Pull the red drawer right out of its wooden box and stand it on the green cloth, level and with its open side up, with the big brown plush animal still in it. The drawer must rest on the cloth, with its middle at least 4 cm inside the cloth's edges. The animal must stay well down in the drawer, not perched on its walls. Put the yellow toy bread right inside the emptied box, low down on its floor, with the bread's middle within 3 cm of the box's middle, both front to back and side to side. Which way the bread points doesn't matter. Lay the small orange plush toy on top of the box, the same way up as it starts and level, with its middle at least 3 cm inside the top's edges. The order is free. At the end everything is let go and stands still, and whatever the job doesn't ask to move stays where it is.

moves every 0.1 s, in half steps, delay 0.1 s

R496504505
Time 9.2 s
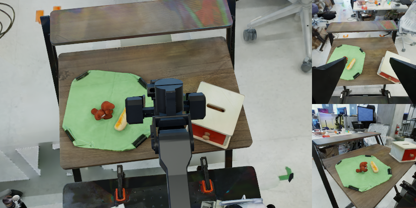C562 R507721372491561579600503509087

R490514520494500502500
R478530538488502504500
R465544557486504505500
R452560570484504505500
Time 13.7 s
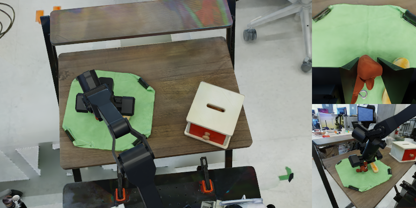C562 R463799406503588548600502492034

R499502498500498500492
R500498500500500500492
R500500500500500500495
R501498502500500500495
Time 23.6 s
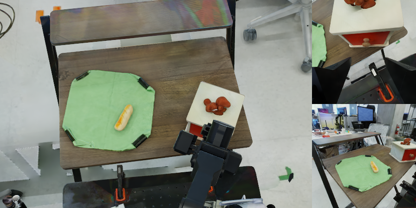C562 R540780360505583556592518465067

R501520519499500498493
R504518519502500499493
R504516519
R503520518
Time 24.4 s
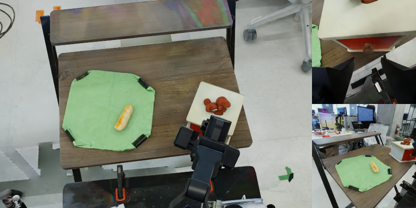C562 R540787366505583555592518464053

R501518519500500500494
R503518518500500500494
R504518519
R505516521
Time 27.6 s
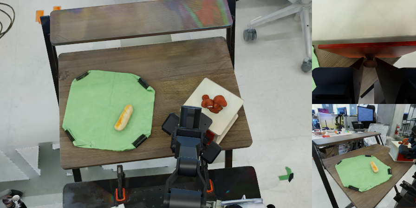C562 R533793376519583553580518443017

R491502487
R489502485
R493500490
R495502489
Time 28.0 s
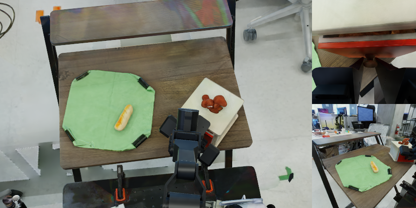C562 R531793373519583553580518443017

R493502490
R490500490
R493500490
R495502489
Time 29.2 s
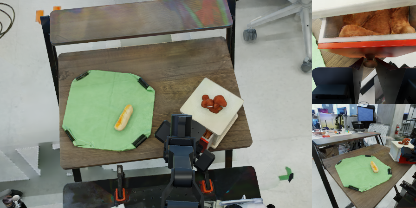C562 R528793369519583552580518442017

R494500492
R495500494
R496500498
hold
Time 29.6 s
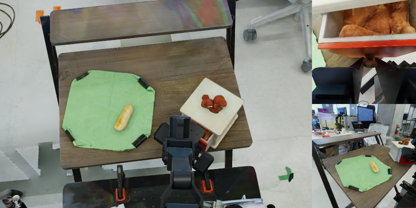C562 R527793368519583552580518442017

hold
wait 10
R497500500500504500490
R496500501500508500490
R490500500500506500490
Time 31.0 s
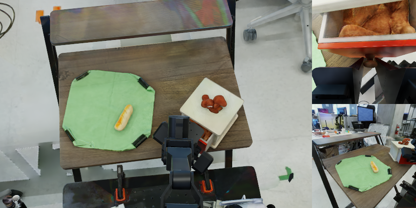C562 R526793368520583552579517441017

R492500499500506500490
R491502494
R490500490
R485500483
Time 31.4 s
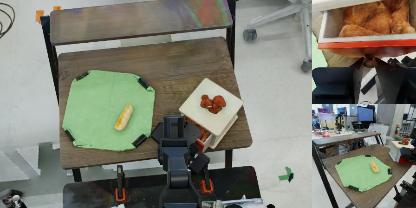C562 R524793367522583551577517438017

R484500482
R483502480
R484500477
R484502477
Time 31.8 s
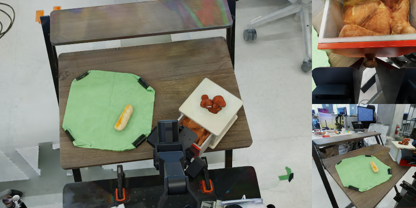C562 R521794364522583551577517439017

R485500479
R485500479
R483500480
R485500479
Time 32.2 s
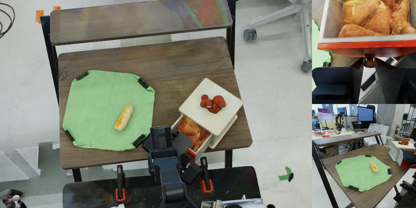C562 R518794359522583551577517439017

R485500479
R482498478
R483498480
R484500477
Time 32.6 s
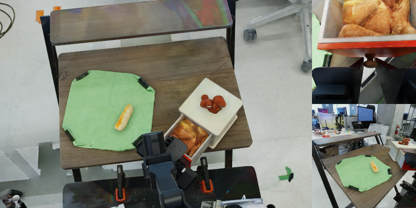C562 R514794355522583551577517439017

R483500480
R481496484
R481490491
R489492495
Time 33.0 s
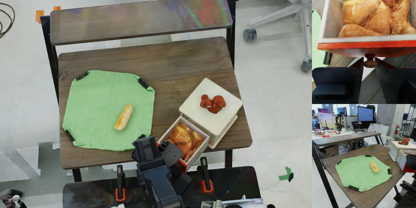C562 R510793351522583551577516439017

R489488498501500502490
R484484502
R479480505
R479480505501498502490
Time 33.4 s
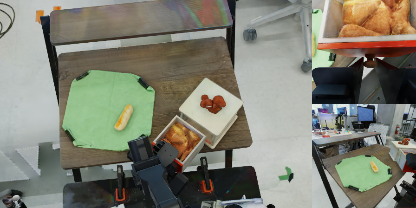C562 R507791351522583551577517439017

R481480504
R481482501
R481480504
R481480504502498499490
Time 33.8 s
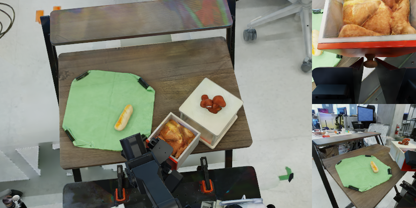C562 R503787352521584551578517440017

R488488504
R497494502
hold
hold
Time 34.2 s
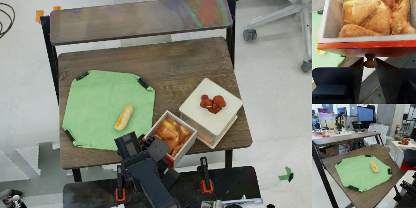C562 R501785352520583552579517441017

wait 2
R496498505
R489494515
R475486533500496500490
R462480550501492502490
R451478562500490500490
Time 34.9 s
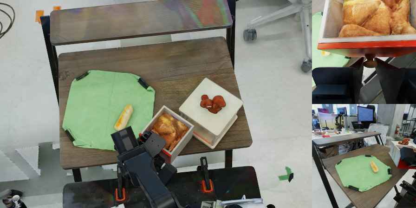C562 R498784357520583552579517442017

R439478573500490500490
R431480582500488500490
R424486587501488502490
R416492585501486502490
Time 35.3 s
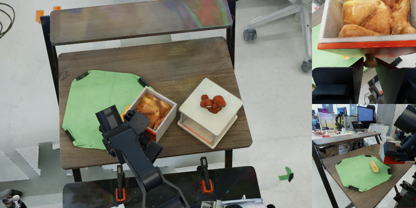C562 R486780372516583553584517448017

R413498585500486500490
R414506579500486500490
R417510573500486500490
R421516565500488500490
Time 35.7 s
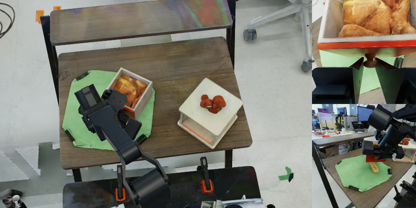C562 R469781389510583554588518456017

R427518555500488500490
R437518546501490502490
R450518536500492500490
R462516525500494500490
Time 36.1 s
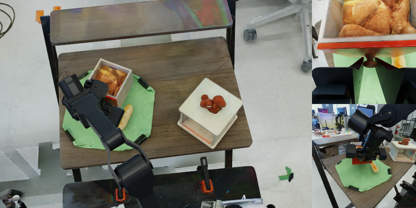C562 R455786399506583555591518463017

R476508515
R489502505
hold
hold
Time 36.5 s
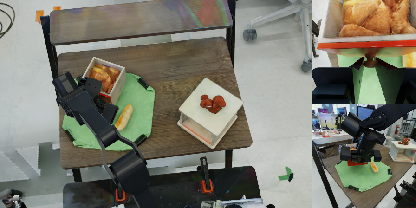C562 R451788402505583555592518465017

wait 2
R500508500
R500516500
R503522500
R500520500
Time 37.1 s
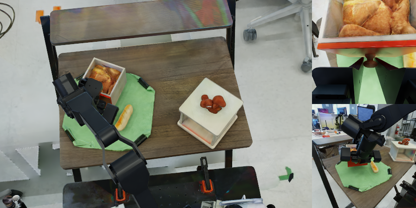C562 R451789402505583555592518465017

R500520500
R500524500
R500518500
R502516499
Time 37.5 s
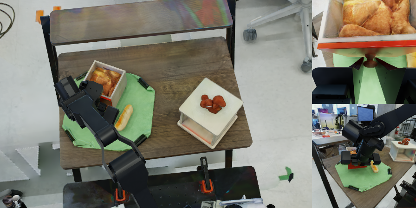C562 R451793402505583555592518465017

R502512499
R500508500
R500504500500500500530
R500504500500500500530
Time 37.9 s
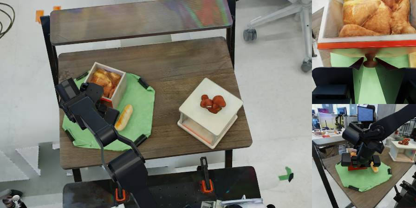C562 R451795402505583555592518465017

R500500500500500500527
R502500499500500500506
R502498499
R502498499
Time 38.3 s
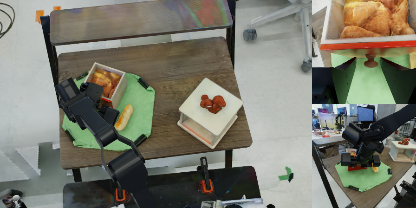C562 R451795402505583556592518465046

R500494490
R499490481
R498488477
R500490476
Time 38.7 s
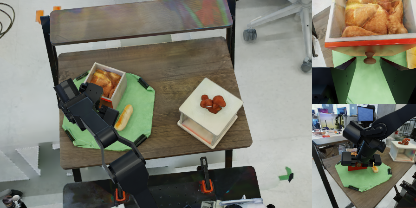C562 R451793400505583556592518465046

R500490476
R501488477
R499486478
R498488477
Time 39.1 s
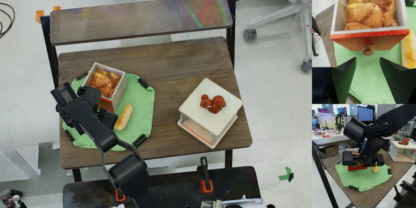C562 R451790396505583556592518465046

R500490476
R500490476
R501488477
R498488477
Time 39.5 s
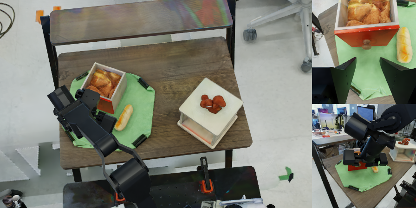C562 R450787392505583556592518465046

R498488477
R498488477
R501494484
R504500495
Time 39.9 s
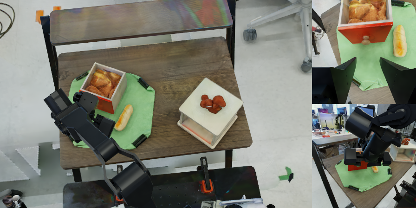C562 R450784388505583556592518466046

hold
hold
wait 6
R518498504500502500500
R568498512501506494500
